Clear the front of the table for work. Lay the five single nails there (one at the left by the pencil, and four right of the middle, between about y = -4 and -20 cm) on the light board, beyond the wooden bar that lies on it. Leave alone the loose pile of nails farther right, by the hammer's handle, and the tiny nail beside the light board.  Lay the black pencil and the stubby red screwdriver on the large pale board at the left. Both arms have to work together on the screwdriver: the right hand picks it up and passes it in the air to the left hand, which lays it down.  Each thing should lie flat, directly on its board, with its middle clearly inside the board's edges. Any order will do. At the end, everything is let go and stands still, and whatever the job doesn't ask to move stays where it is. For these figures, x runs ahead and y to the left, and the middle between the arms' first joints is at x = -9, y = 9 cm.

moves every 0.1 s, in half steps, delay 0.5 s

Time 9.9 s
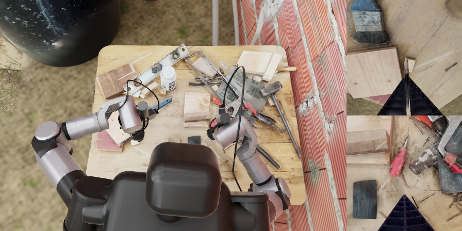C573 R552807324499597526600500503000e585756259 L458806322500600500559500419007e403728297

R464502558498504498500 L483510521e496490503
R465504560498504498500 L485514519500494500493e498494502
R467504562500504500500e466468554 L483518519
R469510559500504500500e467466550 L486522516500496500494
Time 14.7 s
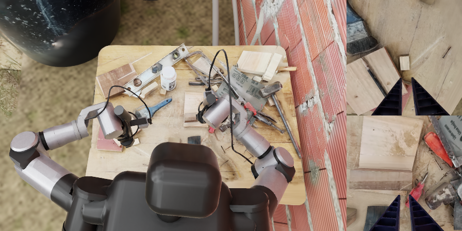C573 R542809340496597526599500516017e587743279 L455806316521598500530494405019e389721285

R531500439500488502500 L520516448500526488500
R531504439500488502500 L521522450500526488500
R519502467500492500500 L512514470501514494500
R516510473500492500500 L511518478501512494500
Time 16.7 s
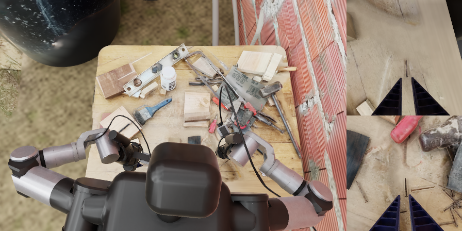C573 R560818308488597523591501543017e610735250 L468819291543590488473499404019e385727275

R501500504
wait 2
R500522510502494502500 L512522498500496498500
R498538516502488502500 L520540497500494498500
R502538512500488498500 L515540492500494500500
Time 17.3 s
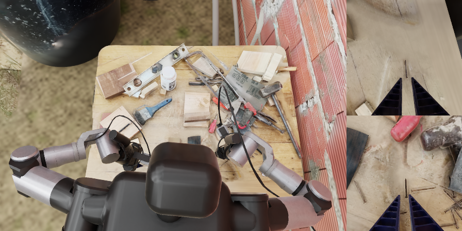C573 R560819308489597523590500543017e609736250 L468819291543589487472499404019e386728275

R501520506500494498483 L505520495500496500481
R500506500500500500483 L499506496498500500481
R502502500500500500493 L498502500500500500492
hold
hold
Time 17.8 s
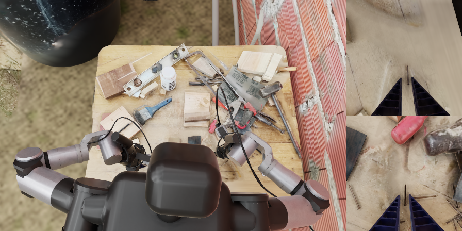C573 R559824310487596523587500549017e608737251 L471824291544589488475500403019e387731274

R504502497
R504470497 L498470498
R504438497 L498436498
R499450504 L501452504
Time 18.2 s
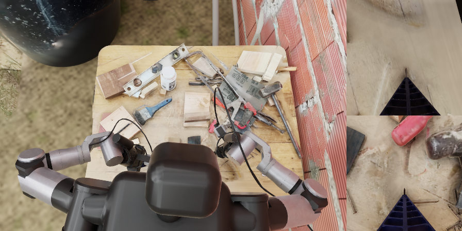C573 R559825311487596523587500550002e608738251 L471825291545589489475500403002e388733274

R499482504 L501484506
hold
hold
hold
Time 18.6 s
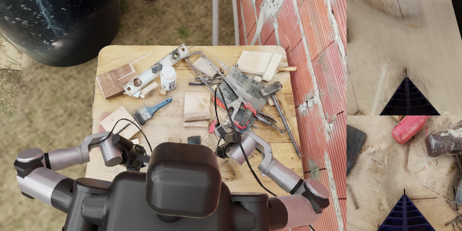C573 R560820310487597522587500550002e609736252 L471820290544589488476499403002e387731274

R495488505498508500499
R492478513498514500499
R479464534502516502499
R474460544502516502499
R468464555502514502499
R469474559500516500499
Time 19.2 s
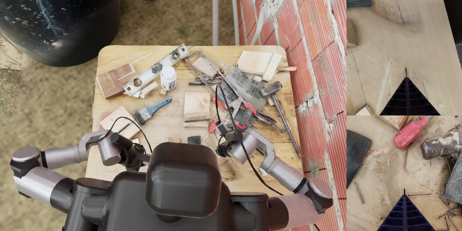C573 R560818311487597523587500549002e610734253 L471818290545589489475500403002e386728274

R467484560500516500499
R469490559500516500499
R471496559500516500499
R469498561500516500499
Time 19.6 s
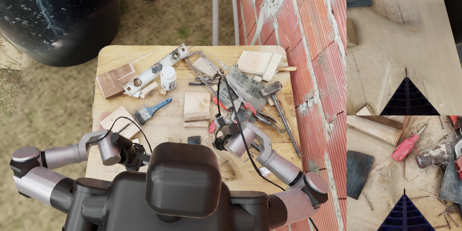C573 R555810319490596524593500537002e606737260 L471818291545589489476500403002e386728274

R469500559500518498499
R469500559500518498499
R469500559500516500499
R471500559500516500499
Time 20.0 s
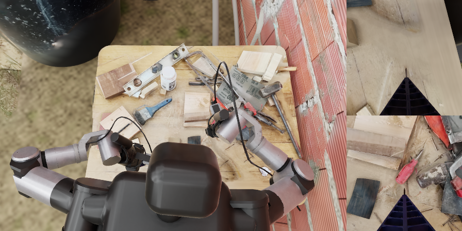C573 R549808329492596525596501528002e598740270 L471818291545589489476500403002e386728274

R471502559500516500499
R469502559500516498499
R471508559500518498499
R469514559500518500499
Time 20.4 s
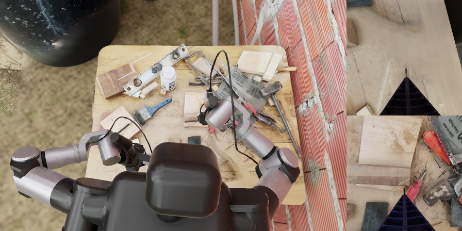C573 R541808343495596526599501514002e586741282 L471818291545589489476500403002e386728274

R485510533500510500499
R489516524500508498499
R488526528500510498499
R484524529500508500499
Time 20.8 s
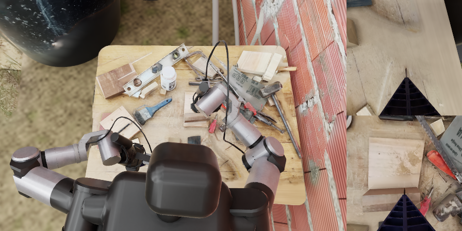C573 R535808353498597526600501504002e576740289 L471818291545589489476500403002e386728274

R496514517
R498516510
R495518509
R497518507
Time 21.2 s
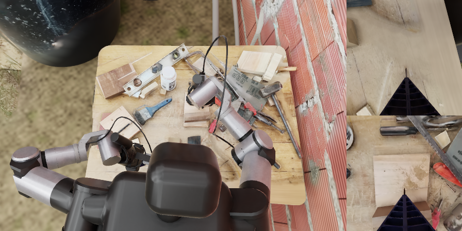C573 R531811361501596526600501496002e568738294 L471818291545589489476500403002e386728274

R499516506
R499514504
R499512504
R499512506
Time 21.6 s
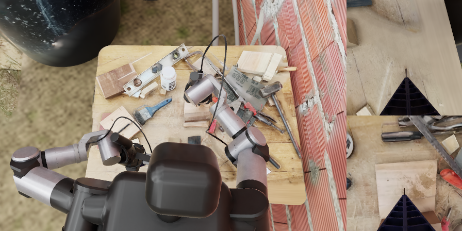C573 R529815365501597526600501493002e562738296 L471818291545589489476500403002e386728274

R497512507e489488510
R499508504e495488509
R505502503
R504502499
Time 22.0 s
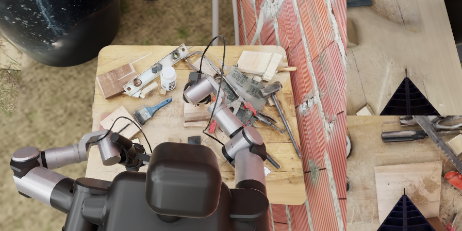C573 R529818366501597526600501493002e560737296 L471818291545589489476500403002e386728274

hold
hold
hold
hold
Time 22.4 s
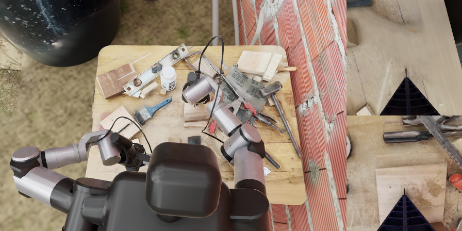C573 R528820367501596526600501493002e558736297 L471818291545589489476500403002e386728274

R500500500500502500514
R500500500500502500509
R500500500500500500505
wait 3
R500486498 L505488507500490500499
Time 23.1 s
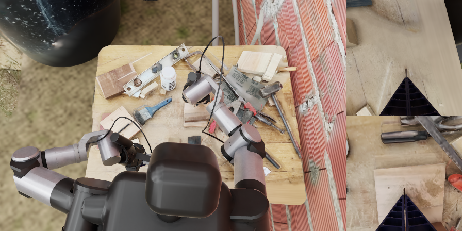C573 R528820367501596526600501492010e558736297 L471818291545589489476500403002e386728274

R499474494500502500500 L510476515500480500499
R505458481500510500500 L523466531500478500499
R509452466500516500500 L531462542500480500499
R513460455500516500511 L540464553502480500499
R516472447500516502511 L543472554502478500499
R522484442500516502507 L543482558502478498499
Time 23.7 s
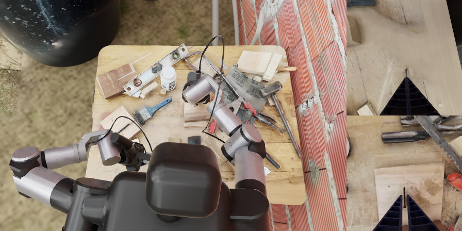C573 R528818366502596526600500492010e560736297 L472816292545589491481500402002e386728275

R523490440500516500500 L542490560502480498499
R523496438500516500500 L542496560500478500499
R523498438502516500500 L544498560500478500499
R525500438500518500500 L542500560502478500499
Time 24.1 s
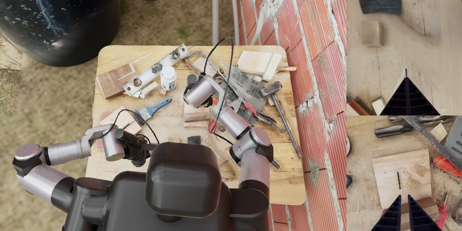C573 R531809357505597525598500479019e568738294 L478809301545589499499499400002e390731279

R523500438500518500500e544500473 L542500560502478500499e550532521
R525498440500518500500e547494475 L542498560500478500499e554532520
R523500438500514500500 L542498560500476500499
R523502436500516500500 L542500560502476500499
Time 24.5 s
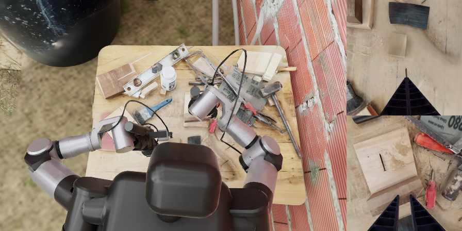C573 R536808344508597525594500467020e577742287 L487808313545589506515499401002e398737284

R525500436500516500500 L541500558500478500499
R525498438500516500500e543486475 L541500558500478500499
R525498440500518500500e545478479 L542498562502478500499
R525498440500516500500 L541500558500478500499
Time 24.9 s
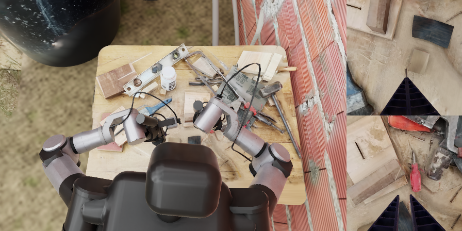C573 R541808334511597523589500455020e584743282 L494808324543589513529499404002e407742289

R524500434500516500500 L540500561500476500499
R525502436500516500500 L541500558500478500499
R523500438500516500500e537476476 L541500558500478500499
R527504437500518500500e539470480 L539506559500476500499
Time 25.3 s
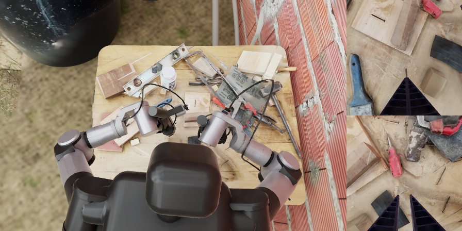C573 R547808319515596522582500442020e592743274 L503808337540589521546500411002e419744295

R527506439500516500500 L539512559500476500499
R514506461498508500500 L523508535500488500499
R512512470498508500500 L518514528500492500499
R514518470500510500500e517482491 L521524529500492500499
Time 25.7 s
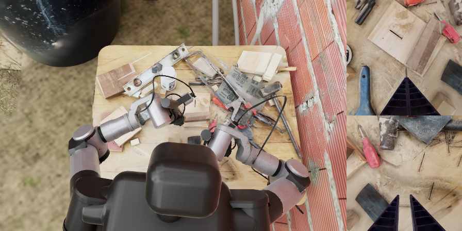C573 R551808308517597520575501433020e598742268 L511808348537589526559499419002e430744298

R517520465500510500500e519478493 L525524529502492500499
R510510484 L511514517
R505514493500504500500 L507516507
R506518497500506500500 L509520507
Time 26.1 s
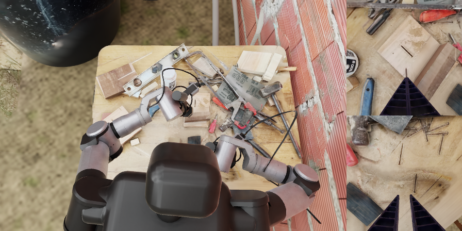C573 R556810298519597518568500426020e604738263 L516810357533589531568500427002e441743301

R507520495498506498500e501496506 L507520507e513488508
R504518497498506500500e502492510 L505516505e510486511
R506514499 L501514508
R506512497500504498500 L503514506
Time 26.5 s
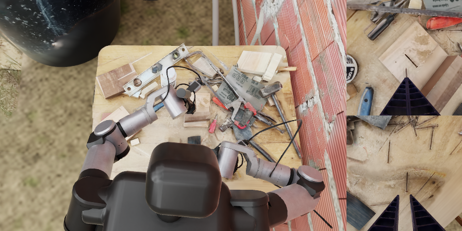C573 R558813293519597517564501423020e606735261 L519814362532589532572500430002e447742302

R506512499 L509512503
R504512497500504500500 L508512501
R504510497 L506510501
R502506500e501494508 L504504499
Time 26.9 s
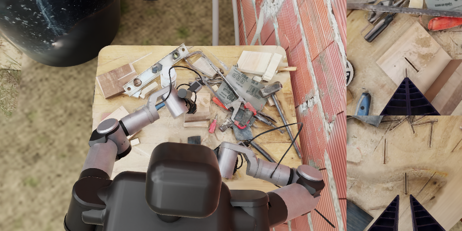C573 R559817293520597515561500420020e607735261 L520818364532589533572500430002e450741303

Re502492510 L504500499e501490508
L504500497e499490506
hold
hold
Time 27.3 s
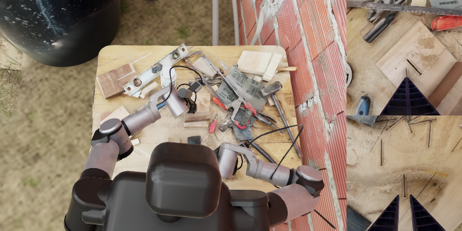C573 R559818292520597515559500419020e606736261 L521820364532589533572500430002e451741303

hold
hold
hold
hold
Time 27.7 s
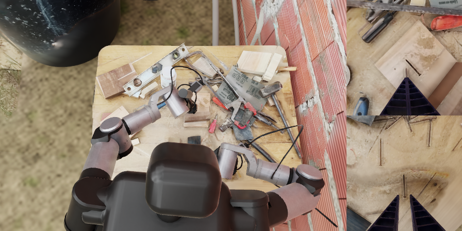C573 R559819292520597515559500419020e607735262 L521820364532589533572500430002e451740303

hold
hold
hold
hold
R507528503 L500500502500500500514
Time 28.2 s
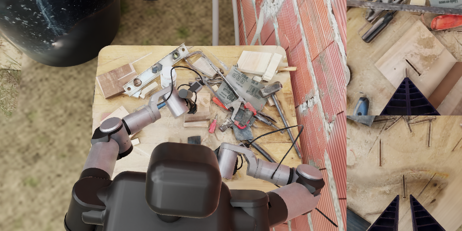C573 R559819292521597515559500419020e607735262 L521820364532589533572500430002e451740303

R509550507 L500500502500500500508
R509540503 L498502500500500500505
R502516500500500500479
R500502500500500500479
R500500498500500500491
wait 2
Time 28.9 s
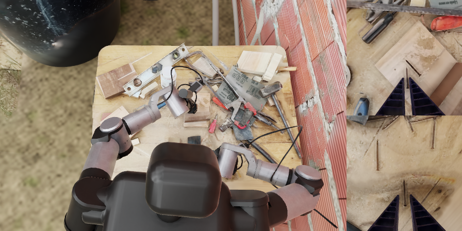C573 R561825293521597515558500419020e606736261 L522820364532589533572500430010e451740303

hold
R500488498 L500482500
R500476498 L500464500
R498462502 L502444502500500500520e483474521
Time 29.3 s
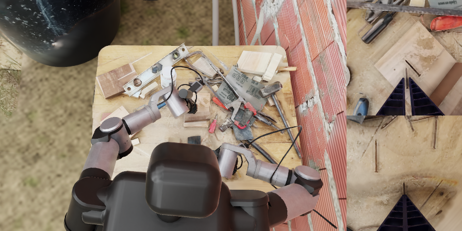C573 R561826294521597515558500419002e606736261 L522820364532589533571500430010e451739304

R497452505 L505432503500500500520e481468523
R497468507 L503456504502502502512
R497488507 L504486499
hold
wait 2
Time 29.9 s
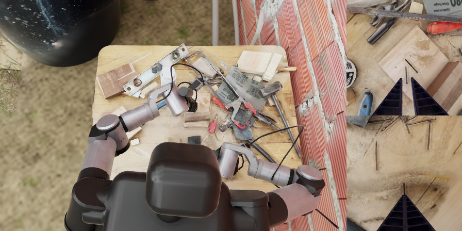C573 R561820293521597514558499419002e607735261 L521812364532589532572499430023e449737305

R495488509500490500499 L491492497494484499512
R493478517500482500499 L485484494488470498512
R487468534502480500499 L476474491486466498507
R483462547502480500499 L470470486486466498500
R476466558502480500499 L467472483488466498500
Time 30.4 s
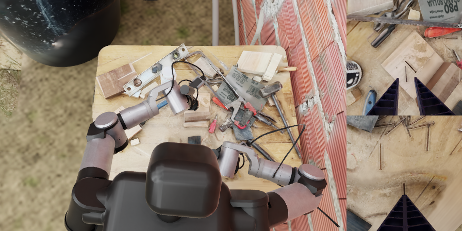C573 R561818293521597515558500419002e608733262 L522809364532589533571500430029e448735307

R475474562500480500499 L465476481486466498500
R477484564500482500499 L461482480486466498500
R478488566502482500499 L461484480488466498500
R475496564502482502499e478486542 L460490478486466498500
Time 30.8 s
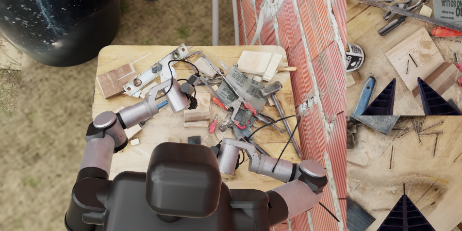C573 R559813297519597517568500426002e607731266 L517806362526592531584494447041e447735307

R474498567500480502499e476488542 L460490478485466496500
R477500564500480498499 L458492478485466496500
R475500564500482500499 L458494478486466498500
R475502564500482500499 L458494478486466498500
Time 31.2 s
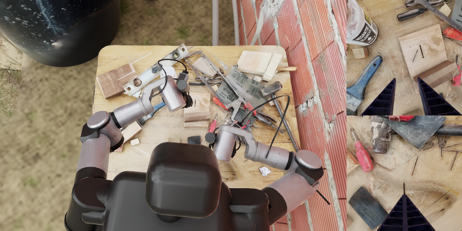C573 R554808310517597520578499437002e603729274 L509801358519594527595489471041e442735307

R477502564502482500499 L458494478486466498500
R475502562500480500499 L458496478486466498500
R475500562500482500499 L460496478486466498500
R475500564500482500499 L458496478486466498500e461490498
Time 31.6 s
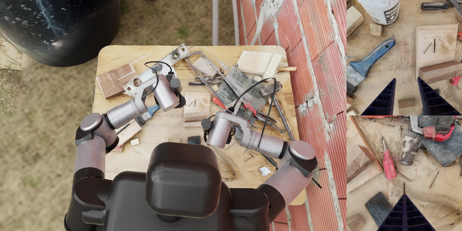C573 R549808323513597522587500450002e598728282 L500800354514597521599486498041e437736306

R477502562500480500499 L458494478486466498500e458486500
R477502564500482500499 L455494481488466500500
R477504564500482500499 L458496476486466498500
R477510562502482500499e453508521 L458496478486466498500
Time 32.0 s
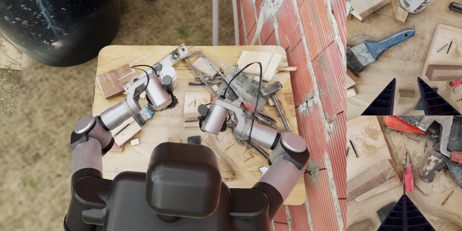C573 R544808336509597524593500463002e592727289 L491799349510598514596486525041e432737305

R479514560500482500499e448510520 L458496478486466498500e457484494
R487510536500492500499 L476496487491480497500e464474501
R493516531500496500499 L477498493496484499500
R489526532500492500499 L480496487492480499500
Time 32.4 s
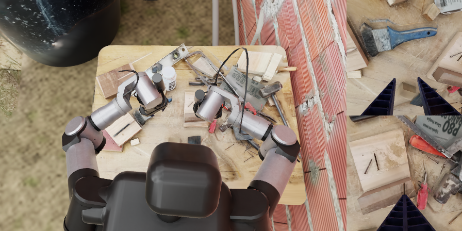C573 R539808348505597525598500478002e584726294 L482798344509599506586489550041e425736304

R488524530500492500499 L474498486492478499500
R496514515 L487496492496488499500e478478501
R497516509 L489498494496492499500e477472506
R497520509 L487498496496490501500
